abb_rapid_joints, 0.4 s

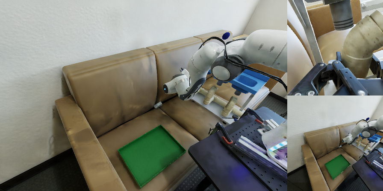R joints 14 93 -18 -61 -65 105 -20, 615 -235 187, 1 -99 -10, -98 2 -21, 49. Camera 29 642 820, 64 -40 -66, -47 -88 7
MoveAbsJ [14.3,92.7,-18.1,-61.2,-65.4,105.2,-19.8], vmax, fine, tool0;
g_MoveTo 49.5;

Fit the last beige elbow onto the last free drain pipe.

MoveAbsJ [14.2,92.6,-18.0,-61.1,-65.4,105.2,-19.6], vmax, fine, tool0;
g_MoveTo 8.9;
